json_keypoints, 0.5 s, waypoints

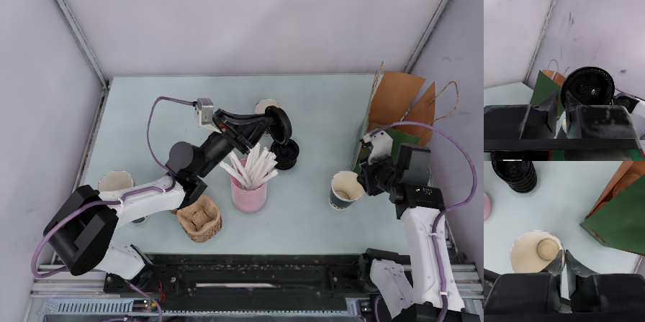R 240 -292 162, 70 27 -66, 38 -92 2, 5. L 285 -28 368, 52 -72 46, -84 -33 43, 11. Camera -171 7 957, 50 3 -86, 1 -100 -3
{"right": {"points": [156.5, -325.0, 241.2, 235.6, -280.6, 161.6, 245.2, -303.9, 162.2]}, "left": {"points": [222.1, 58.1, 312.6, 272.0, -32.9, 374.8, 297.7, -22.7, 361.6]}}

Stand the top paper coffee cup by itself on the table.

{"right": {"points": [157.3, -324.0, 229.7, 234.6, -278.8, 148.9, 244.1, -301.0, 149.1]}, "left": {"points": [222.1, 58.0, 312.4, 273.2, -32.4, 374.2, 296.6, -23.1, 362.2]}}
